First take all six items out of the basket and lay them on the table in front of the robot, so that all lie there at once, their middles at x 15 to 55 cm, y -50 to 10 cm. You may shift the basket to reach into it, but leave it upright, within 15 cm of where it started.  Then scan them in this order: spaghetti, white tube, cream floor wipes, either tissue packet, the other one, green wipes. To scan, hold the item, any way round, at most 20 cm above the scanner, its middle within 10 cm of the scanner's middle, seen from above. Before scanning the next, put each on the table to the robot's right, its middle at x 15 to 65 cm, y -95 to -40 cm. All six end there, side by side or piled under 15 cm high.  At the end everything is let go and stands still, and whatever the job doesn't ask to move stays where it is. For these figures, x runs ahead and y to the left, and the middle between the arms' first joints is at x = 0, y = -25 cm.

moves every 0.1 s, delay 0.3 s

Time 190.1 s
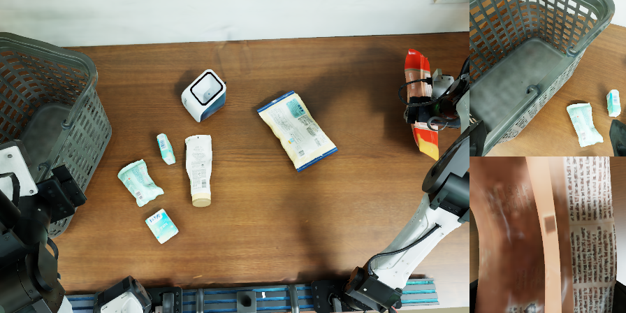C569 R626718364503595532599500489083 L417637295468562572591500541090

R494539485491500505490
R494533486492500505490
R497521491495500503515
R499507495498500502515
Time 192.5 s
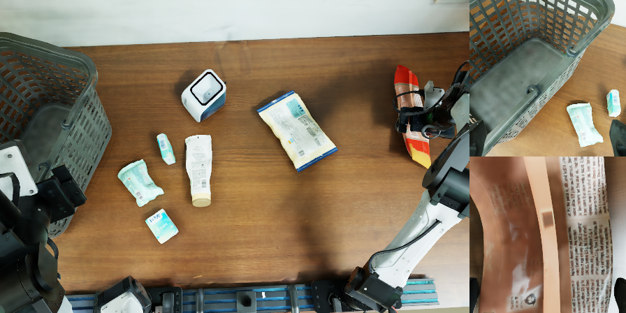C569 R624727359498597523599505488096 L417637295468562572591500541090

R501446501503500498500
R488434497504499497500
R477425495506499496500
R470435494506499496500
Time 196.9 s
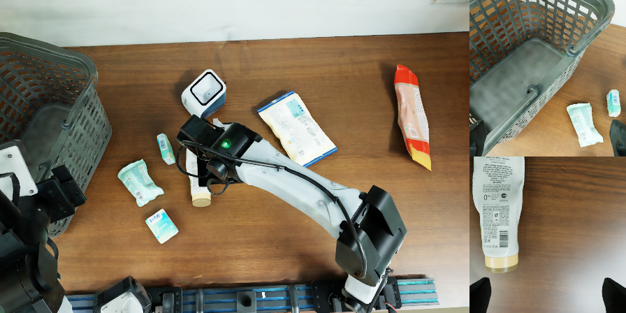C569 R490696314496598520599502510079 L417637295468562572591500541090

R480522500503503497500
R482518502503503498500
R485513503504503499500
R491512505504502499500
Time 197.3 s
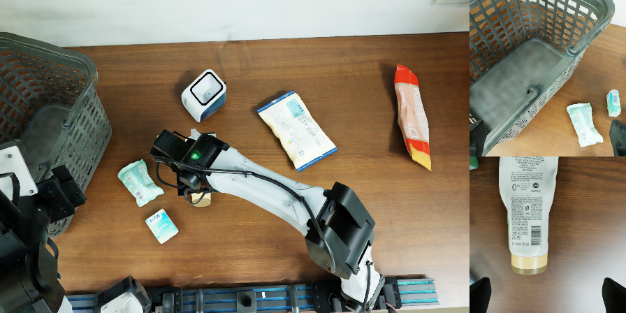C569 R480703311498598519599500510079 L417637295468562572591500541090

R496512506504502499500
R499512506504502498500
R502514505503502497500
R504516505503502497500
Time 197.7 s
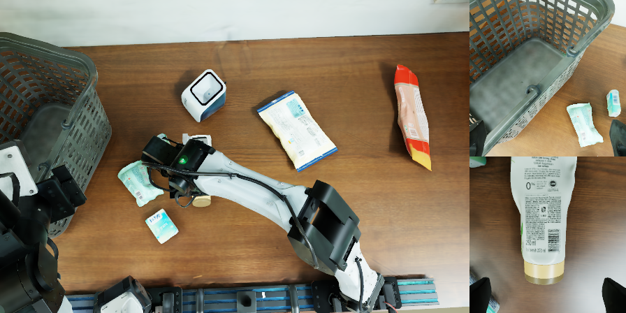C569 R476706312497598519600501510079 L417637295468562572591500541090

R505517505503502496500
R508518503502502495500
R510518502501502494500
R510516501501502495500
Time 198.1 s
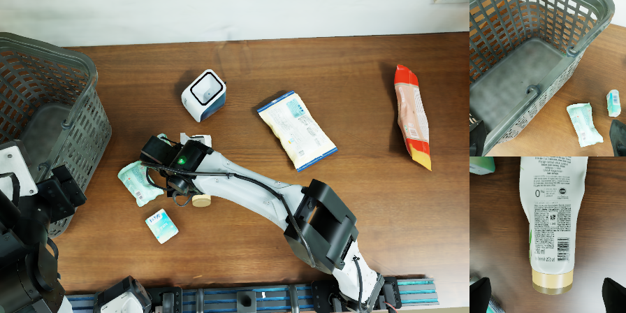C569 R474707313495598521599503510079 L417637295468562572591500541090

R510514501502502495500
R510513500502501495500
R510512500501501495500
R510512501501502495500
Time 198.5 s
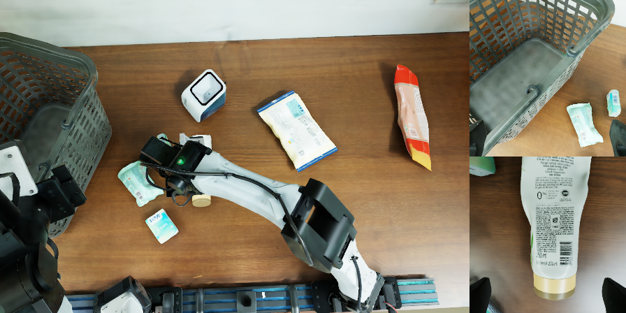C569 R474709313495598521600503510079 L417637295468562572591500541090

R507509501501501496500
R505507501501501497500
R503504501
hold
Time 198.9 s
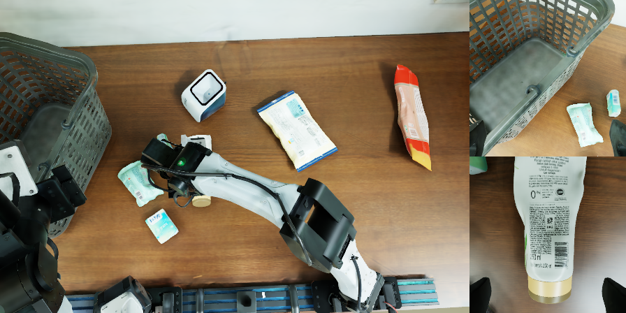C569 R476711313499598521600499509079 L417637295468562572591500541090

hold
hold
hold
R498513504
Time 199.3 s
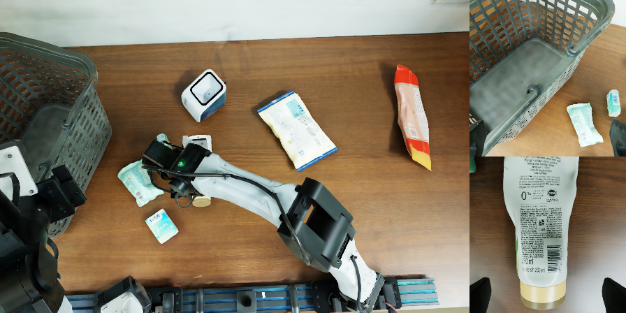C569 R477712314500598522600498508079 L417637295468562572591500541090

R497522507500501500500
R498526506
R501523506
R501517507
R502510507
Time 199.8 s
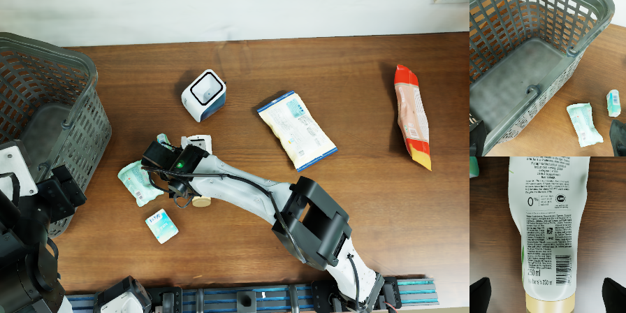C569 R475719315500597522600498508079 L417637295468562572591500541090

R503509506
R503509505
R503509505
R503510504
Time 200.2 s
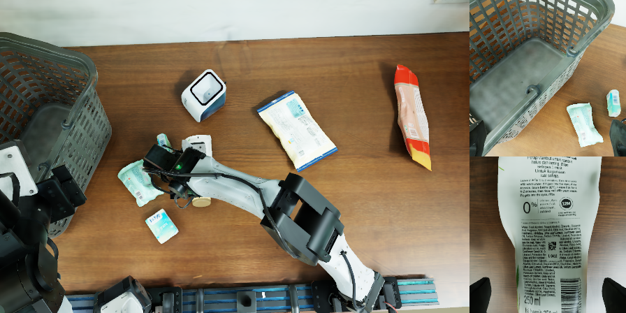C569 R474723316500597522600499507079 L417637295468562572591500541090

R503509505
R503509505
R503507504
R503504503
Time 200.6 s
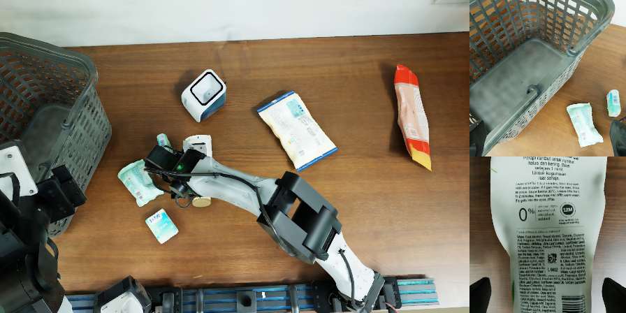C569 R474726317500597522600499507079 L417637295468562572591500541090

R502501503
R502500503
R502500503
R501500503
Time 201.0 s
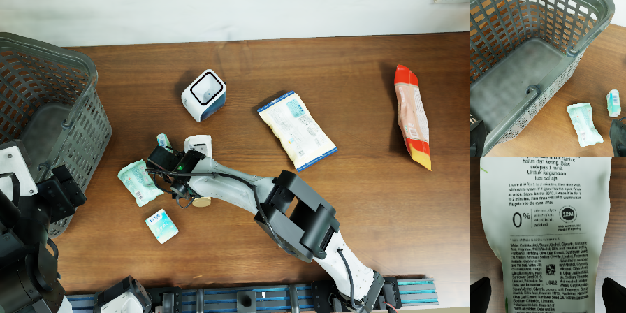C569 R475727317500597522600498507079 L417637295468562572591500541090

R500499501
R500499500500500501460
R499499500500500501460
R500499500500500500460
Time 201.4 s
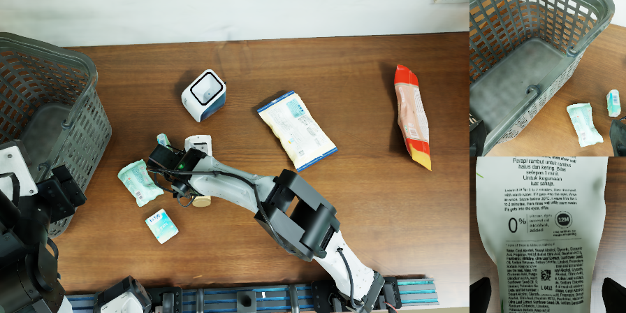C569 R475727318501597522600498507079 L417637295468562572591500541090

R500499499500500500460
R500499499500500500460
R500499499500501500460
hold
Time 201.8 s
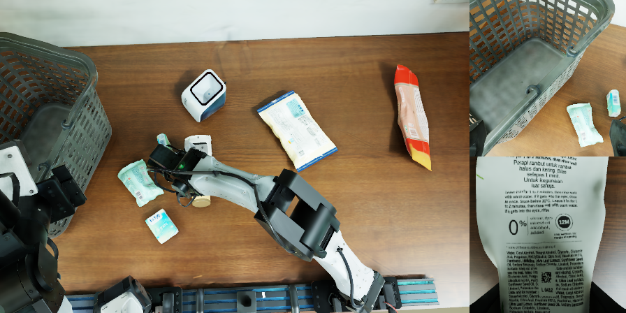C569 R475727318500597523600498507049 L417637295468562572591500541090

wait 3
R500490500
R499481501
R498466498502500502490
R494453496505500504490
R493434494511499507490
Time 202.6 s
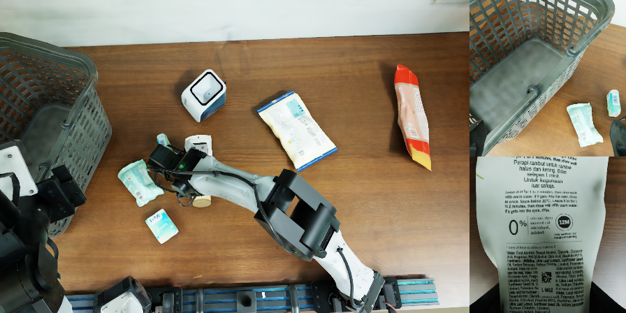C569 R477727317503598522600496507049 L417637295468562572591500541090

R493418495517499510490
R495416510519497510490
R502425525519496508490
R504449538515496505490
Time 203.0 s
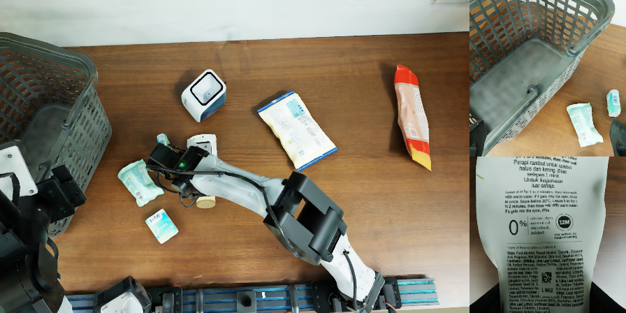C569 R477715315501597526600497508049 L417637295468562572591500541090

R504461547512495504490
R501465546511495505490
R497468547510494505490
R496472546508493505490
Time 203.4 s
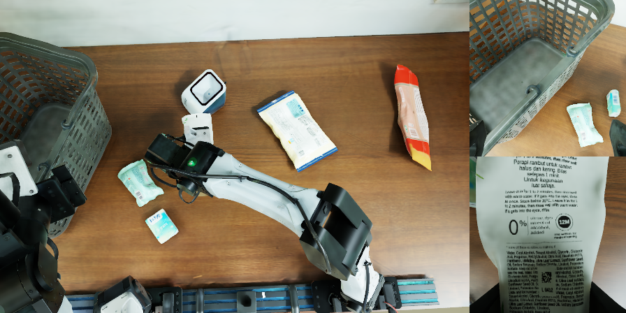C569 R479700322496593538599500510049 L417637295468562572591500541090

R495477544507493505490
R495485544505493504490
R494489543504492503490
R492489541503492504490
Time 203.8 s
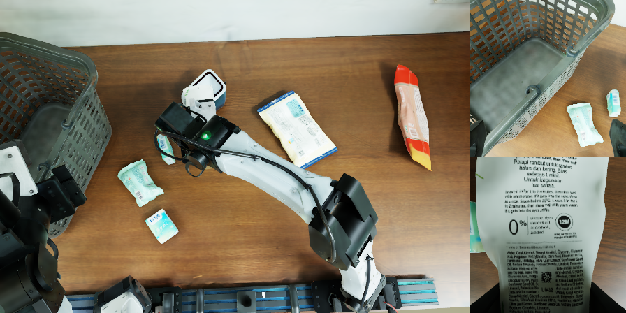C569 R481693337490589545599504513049 L417637295468561572591500541090

R492488540503492504490
R492487536503492505490
R493489531503493504490
R494490526502494504490
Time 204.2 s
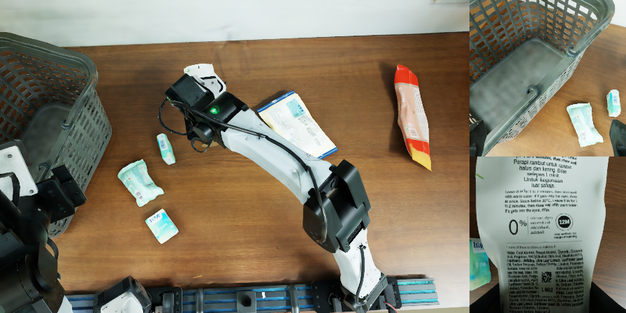C569 R481692351487588546598505517049 L417637295468561572591500541090

R493491518502494503490
R493491515502495503490
R493491514502495503490
R494491514502496503490
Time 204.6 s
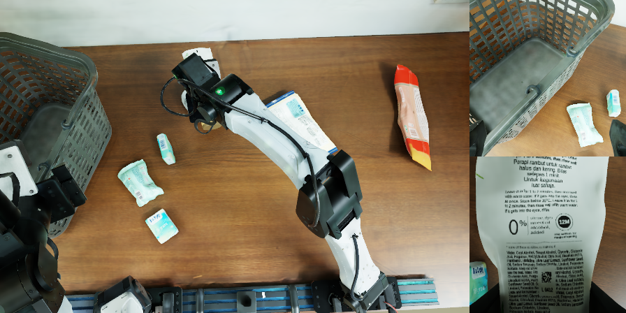C569 R481691359484587547598507521049 L417637295468561572591500541090

R495492514501497503490
R495492513501497503490
R494491513502497504490
R495491513502497503490
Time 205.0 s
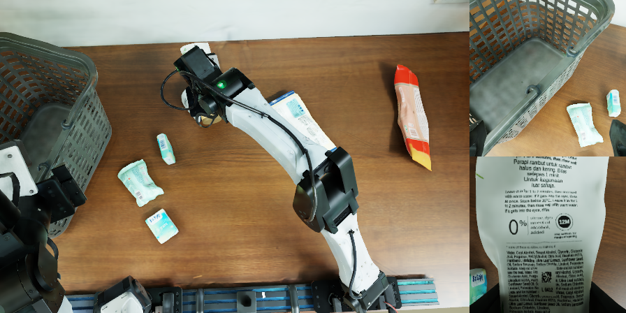C569 R481691363482587547597507523049 L417637295468561572591500541090

R495491510502497503490
R495492508502497503490
R495493505502498503490
R494493505502498503490
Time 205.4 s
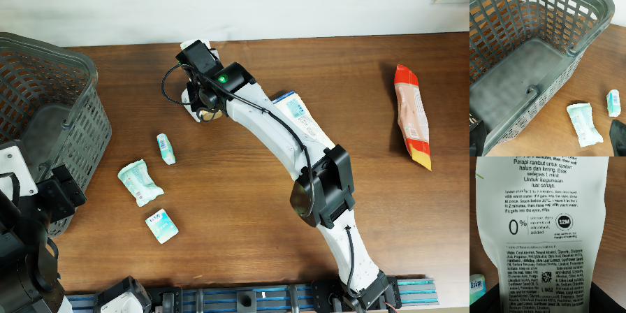C569 R481691365481586547597508524049 L417637295468561572591500541090

R495493504501498503490
R495493504502498503490
R495493504502499503490
R497495503
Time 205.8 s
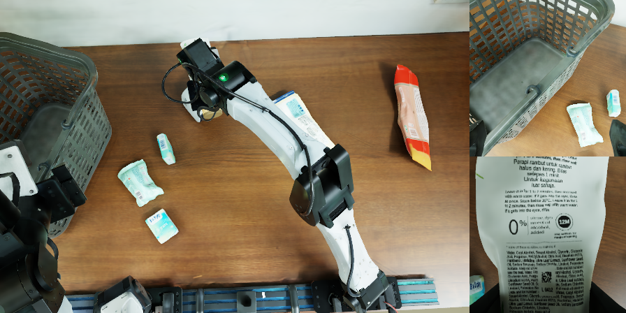C569 R480691365481586547597508525049 L417637295468561572591500541090

R499496502
R499497501
hold
hold
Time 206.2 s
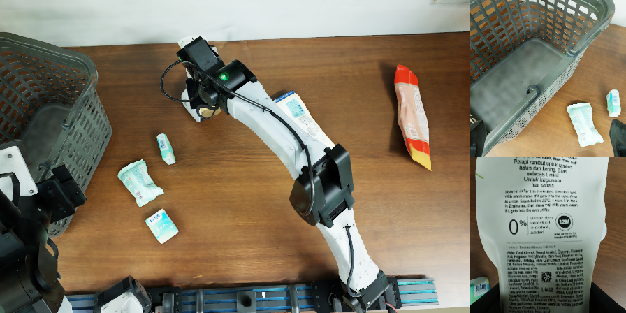C569 R479689366478585548596510526049 L417637295468561572591500541090

hold
R512500499499501499490
R525500498498501498490
R539501495496502497490
R547496491496503497490
R545486491498502499490
R543483490499502500490
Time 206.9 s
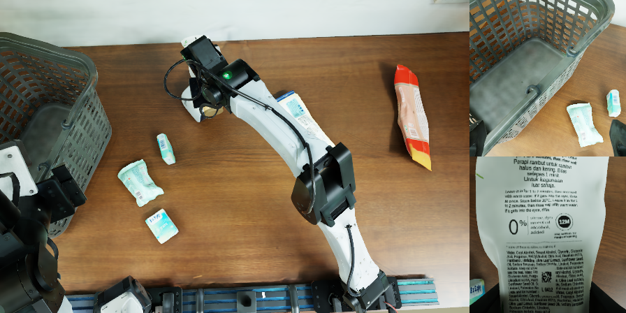C569 R487694367482588544597508523049 L417637295468561572591500541090

R543487489498501499490
R543493488497501499490
R543497488497501498490
R544498487497501498490
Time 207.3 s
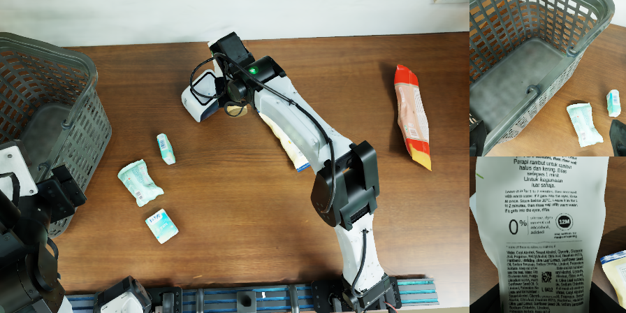C569 R500691366485589543598507519049 L417637295468561572591500541090

R542496487497501498490
R542496488497501498490
R543497488497501498490
R542499486497501498490
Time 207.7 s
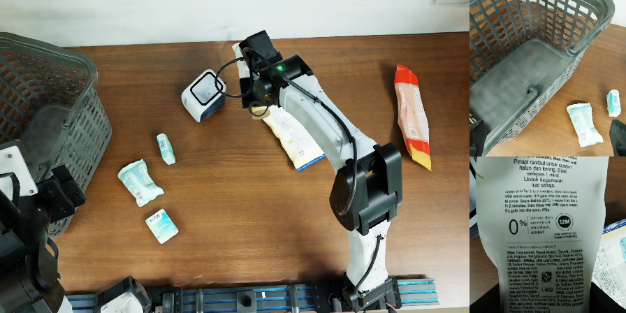C569 R514693365489591540599505515049 L417637295468561572591500541090

R543501486497501498490
R542501486497501498490
R540501487497500498490
R541502487497500498490
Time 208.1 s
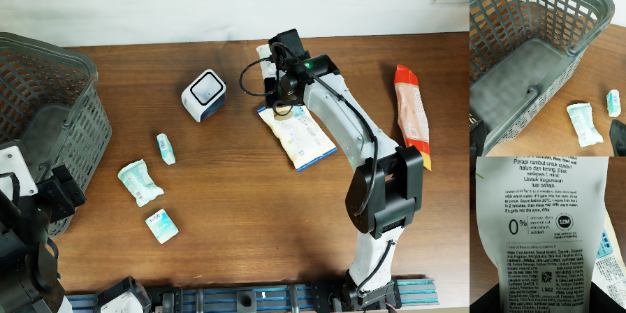C569 R529694364492593537599504511049 L417637295468561572591500541090

R541503486497500498490
R540503486497500498490
R539503487497500498490
R539504487497500498490
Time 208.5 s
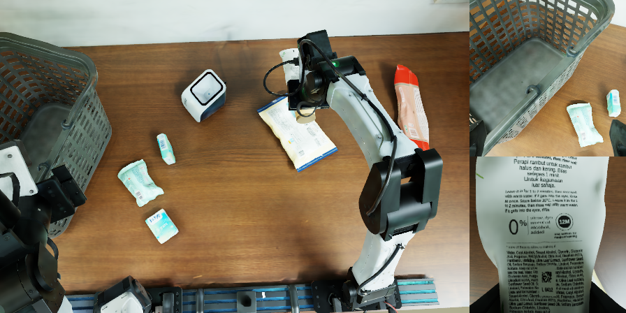C569 R543696363496594533600502508049 L417637295468561572591500541090

R538505486497500499490
R538507486496500499490
R538507486497500498490
R536508487497500498490
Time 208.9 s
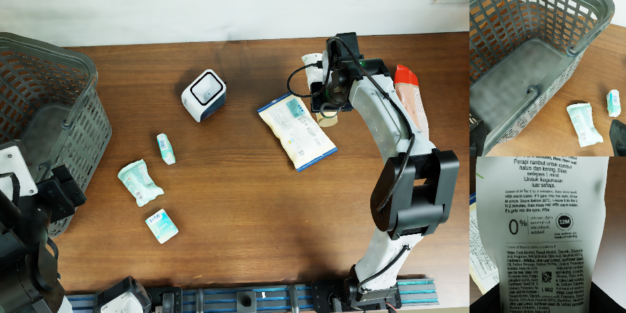C569 R559700362499596530600500504049 L417637295468561572591500541090

R536513486496500498490
R536515487496500498490
R535519486495500498490
R533526486494500499490
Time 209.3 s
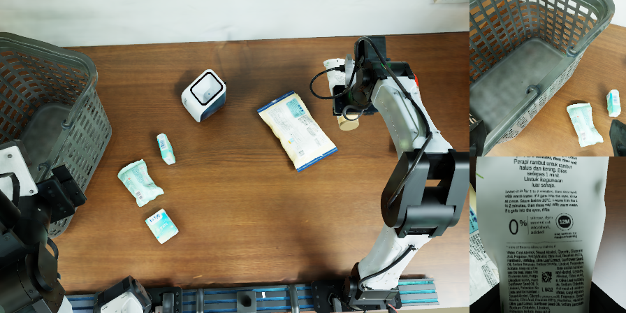C569 R573702361502596528600497501049 L417637295468561572591500541090

R531534486493500499490
R529538485492500499490
R521540484492499500490
R514538486493499500490
